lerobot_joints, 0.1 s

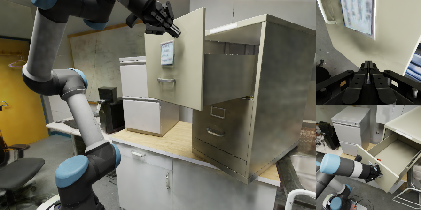R joints -272 -120 82 -97 -64 -136, 231 -331 696, 43 -65 -63, 63 -29 72, 1. Camera -249 -574 580, 81 54 -23, 54 -84 -4
{"j1.pos": -272.0, "j2.pos": -120.1, "j3.pos": 81.6, "j4.pos": -96.8, "j5.pos": -63.6, "j6.pos": -135.9, "grip.pos": 1}

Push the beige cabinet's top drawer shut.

{"j1.pos": -268.9, "j2.pos": -118.8, "j3.pos": 81.4, "j4.pos": -98.8, "j5.pos": -65.7, "j6.pos": -133.5, "grip.pos": 0}
